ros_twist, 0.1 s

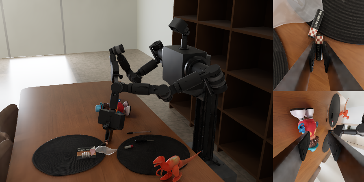R 434 -149 190, 11 76 -65, 9 64 76, 34. L 607 259 21, 23 18 -96, 58 -81 -1, 13. Camera 946 1679 845, -32 -88 -34, -94 34 0

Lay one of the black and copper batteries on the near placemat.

right_twist: {linear: {x: 0.000, y: 0.000, z: 0.000}, angular: {x: 0.00, y: 0.00, z: 0.00}}
right_gripper: {position: 0.034}
left_twist: {linear: {x: -0.038, y: 0.065, z: 0.120}, angular: {x: -0.01, y: -0.01, z: -0.03}}
left_gripper: {position: 0.006}
